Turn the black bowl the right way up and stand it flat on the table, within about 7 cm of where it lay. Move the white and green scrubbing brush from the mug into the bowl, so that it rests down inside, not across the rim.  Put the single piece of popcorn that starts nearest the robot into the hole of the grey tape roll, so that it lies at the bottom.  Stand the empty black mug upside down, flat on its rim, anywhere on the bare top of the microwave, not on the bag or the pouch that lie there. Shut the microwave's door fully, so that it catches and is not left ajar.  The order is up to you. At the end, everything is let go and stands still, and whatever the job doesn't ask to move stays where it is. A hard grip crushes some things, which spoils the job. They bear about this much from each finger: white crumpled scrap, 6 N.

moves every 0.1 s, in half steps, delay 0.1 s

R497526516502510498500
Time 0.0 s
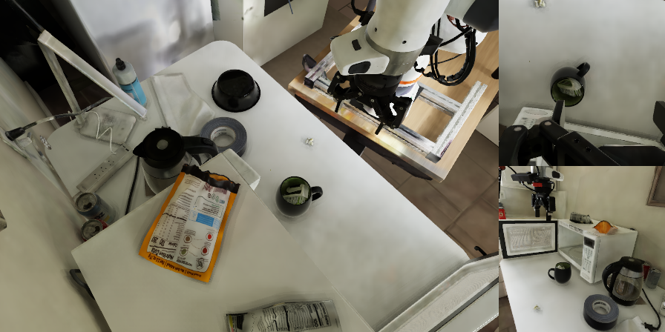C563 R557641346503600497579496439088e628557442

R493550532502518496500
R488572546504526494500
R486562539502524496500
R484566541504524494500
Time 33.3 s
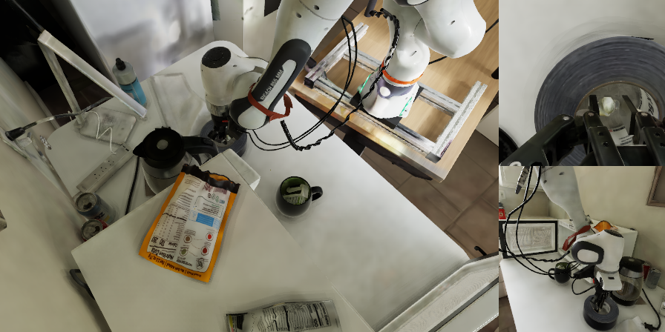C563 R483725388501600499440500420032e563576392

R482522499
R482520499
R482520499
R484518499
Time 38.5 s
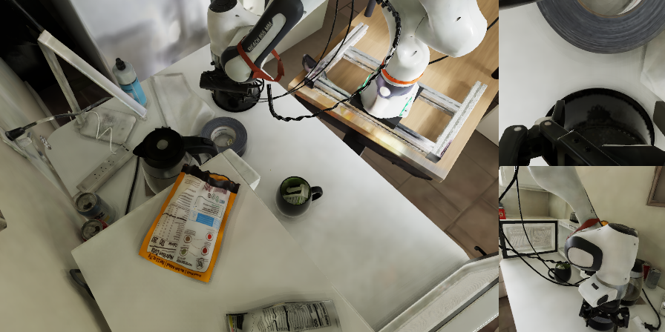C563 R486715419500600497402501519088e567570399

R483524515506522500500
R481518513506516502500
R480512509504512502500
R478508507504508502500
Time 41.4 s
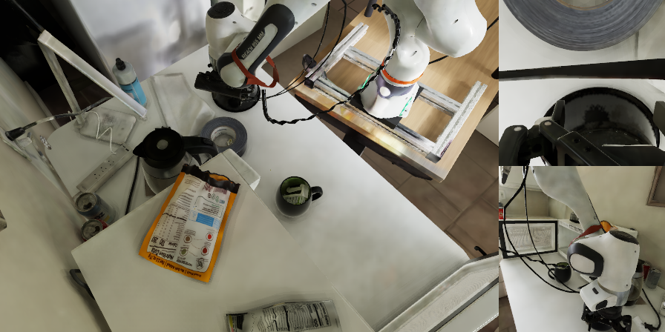C563 R483719420499600498404500529088e563574397

R511588522504496498500
R512574539506496498500
R508552546506496498500
R507530562
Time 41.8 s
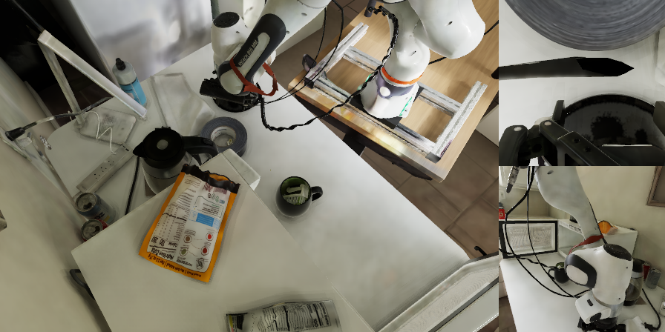C563 R487729423500600498404500528088e559577398

R507516574
R513512583
R518512589
R522512589
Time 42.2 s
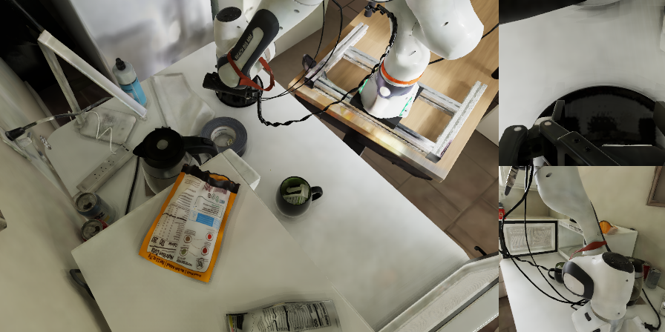C563 R488729434499600498404500528088e557578401

R526512587
R528510585
R529510583
R529508581
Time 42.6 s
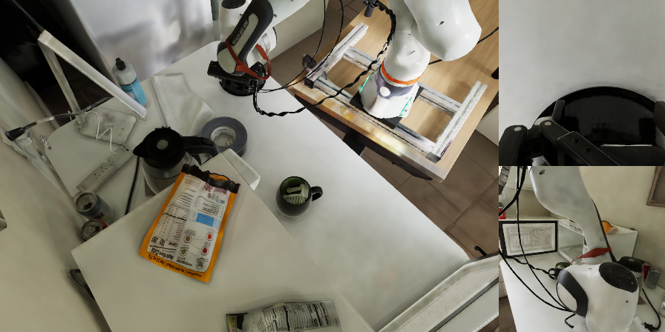C563 R491730446499600498404500528088e555578407

R529508581
R525506569
R522506559
R516506541
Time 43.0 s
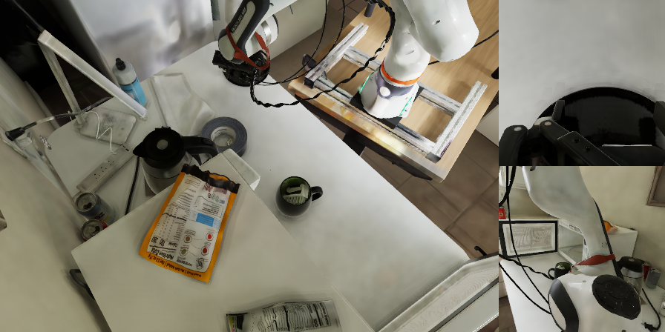C563 R494730457499600498404500528088e554578411

R513506529
R508482508
R502458492
R503428482496514500500
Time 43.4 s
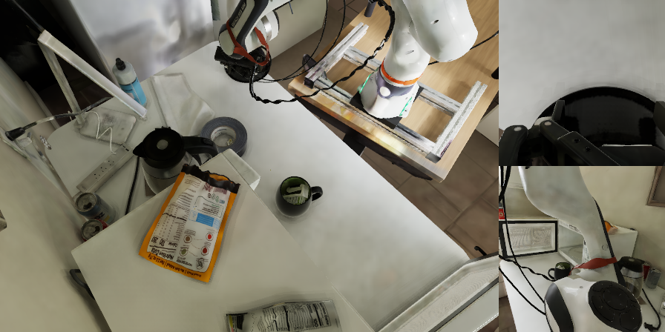C563 R494729459499600499404499528088e555577413

R507404474488530500500
R515408473486542501500
R523418477486548503500
R529440479490552506500
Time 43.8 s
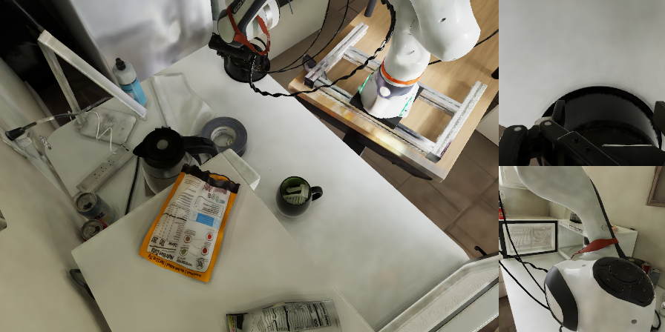C563 R491717457494600494410498544088e562571412

R533458479494552506500
R531474479498554506500
R527482483500554510500
R525490485501556512500
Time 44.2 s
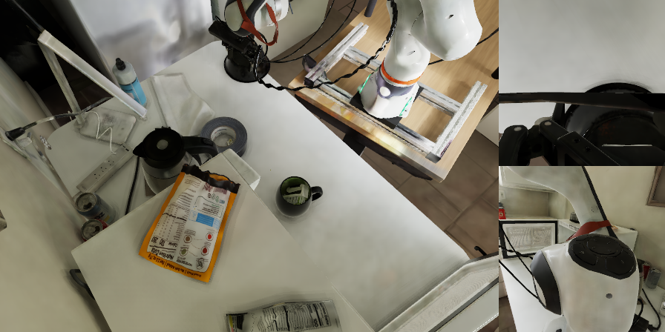C563 R494711454489599493425496566088e569566413

R524492489503556512500
R524494493503556514500
R522496493505554514500
R520498493505554516500
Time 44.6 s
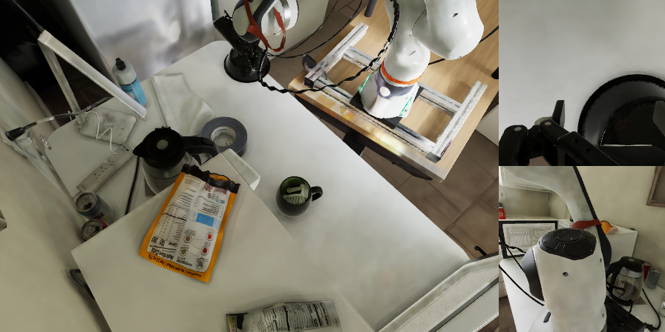C563 R496711453480598499446490584088e572564412

R520500493505554516500
R520502493507554516500
R520502495507552518500
R518504497507552518500
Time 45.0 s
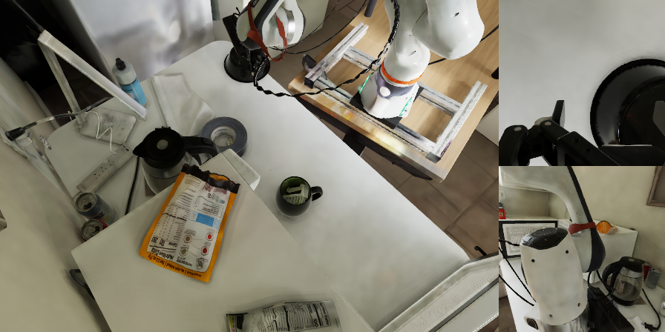C563 R499711452472596508473484595088e572564410

R518506503507550518500
R509506512507544516500
R497504518507534512500
R493508520511536512500
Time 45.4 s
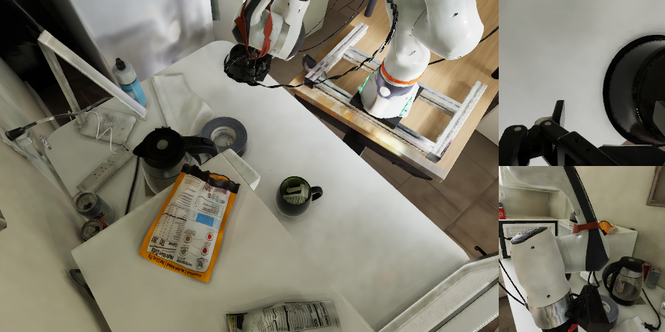C563 R503712450467593515498484599088e572565407

R495510522513538515500
R499512520515544517500
R499512520513544519500
R495510524513544521500
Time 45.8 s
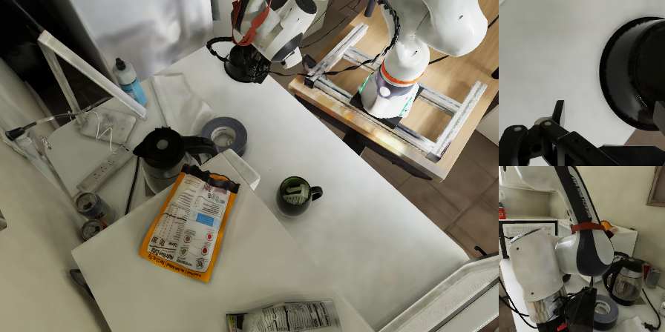C563 R506713449465591524523484596088e570569397

R495506530513544525500
R495502534511546526500
R498500538507548528500
R502498538505546530500e515570391
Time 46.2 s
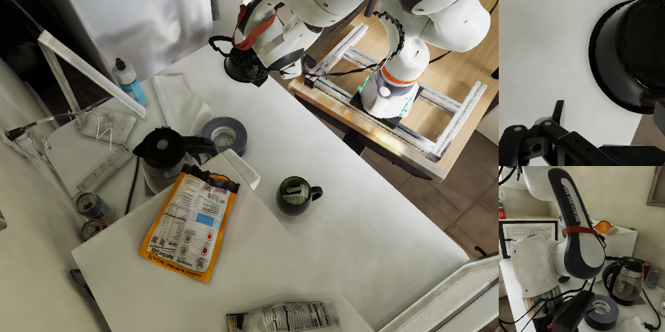C563 R509716450463587534546486588088e570575384

R506496542499544532500e520562403
R510494542495542534500
R512492545486538537500
R512488549480532539500
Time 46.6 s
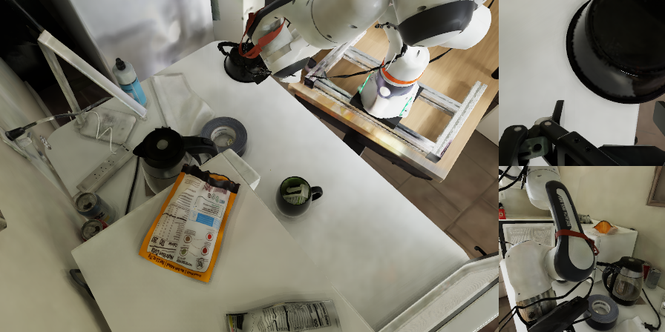C563 R512718454459583538566498575088e571580376

R512486555472526541500e510504488
R512484557468520541500e502492506
R512484555462514538500
R512488551461506534500
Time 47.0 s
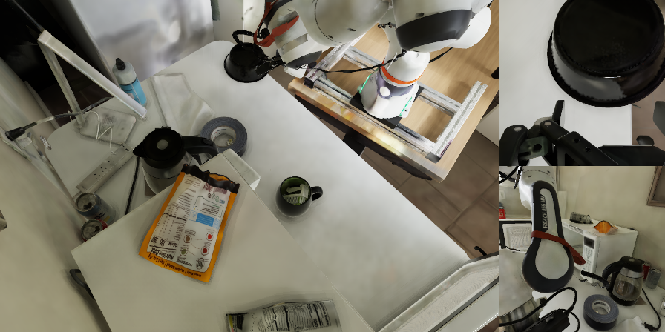C563 R516718461447579532573522565088e570581376

R508490550457502534500e460468586
R506490548453500534500e449464614
R504490546451500534500
R502490546451498534500
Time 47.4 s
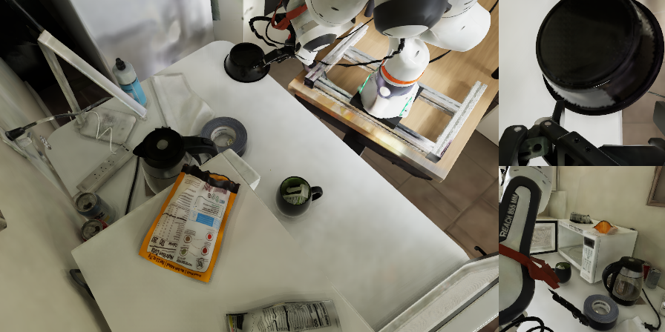C563 R519720468436575515567546558088e563580387

R498490544451498532500
R498494542451496532500e434512651
R496500540451496530500e434530651
R494506546453496528500
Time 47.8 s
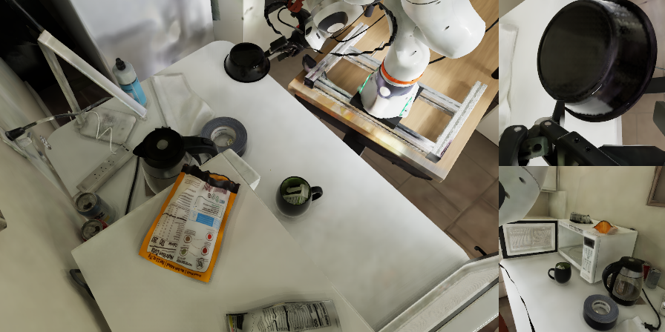C563 R520719473423564496556570543088e553580407

R494514548455496522500
R496522544459494516500
R497530532464494510500
R495534522470492505500
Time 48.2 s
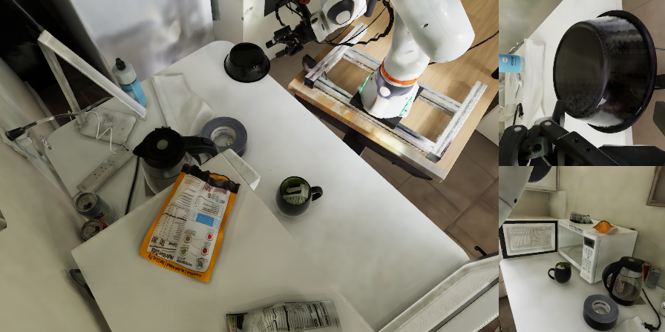C563 R519718480414549486544585527088e547586426

R493536514474492503500
R494534512476492501500
R494532512476494501500e480554551
R495530514476494503500e484552553
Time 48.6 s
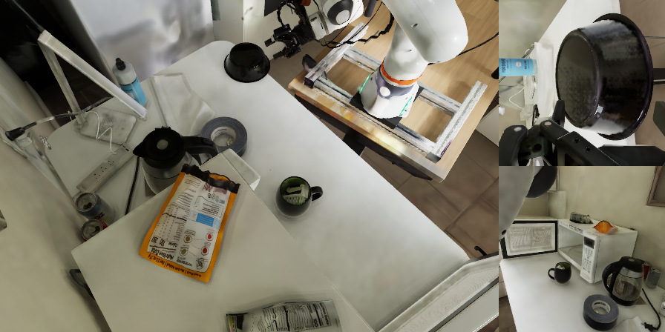C563 R517721481412543480540590518088e544593435

R500524512482494501500
R506520510486494497500
R508518504490494496500
R506516498492494494500
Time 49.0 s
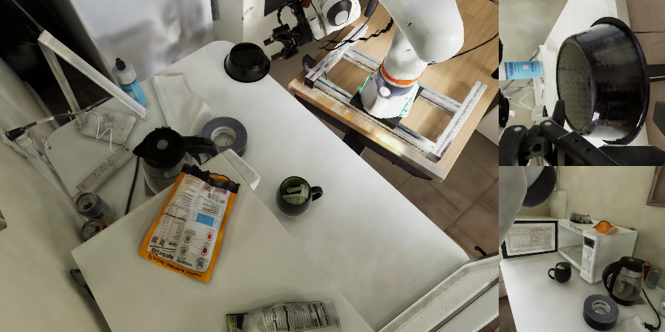C563 R516722483411539478537592512088e543596440

R506514496494494494500
R508514498496494494500
R508512500496494494500
R506510502498496496500
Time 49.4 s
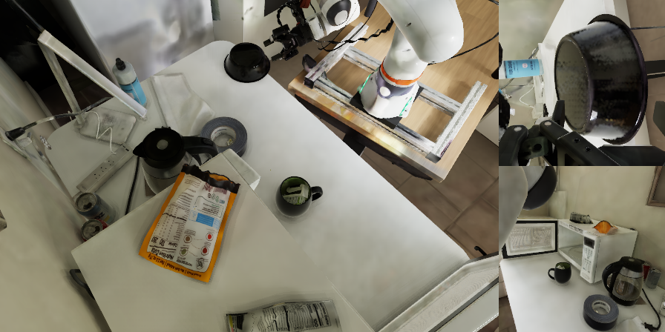C563 R517723482412540475538592511088e542597440

R504504504
R504500504
R502496502
R502496502
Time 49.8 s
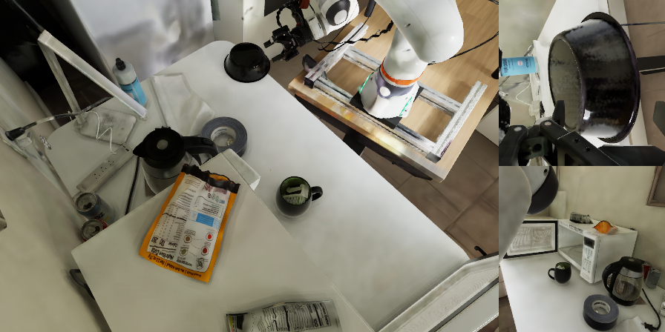C563 R517724483413541474540591511088e542599440

R500496500
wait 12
R482504495
R466512493
R448518490
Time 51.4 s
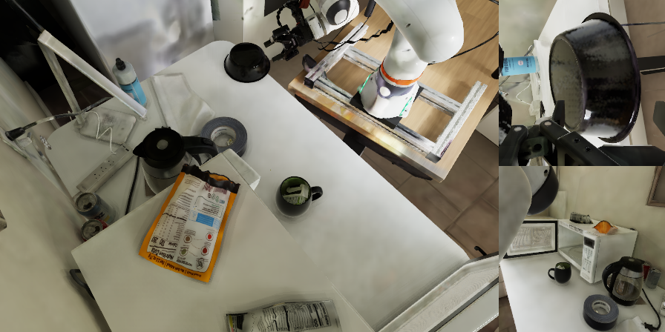C563 R517724482413541473539591511088e541599440

R436524491
R442514498500504504500
R452502502500504506500
R466484509498504512500
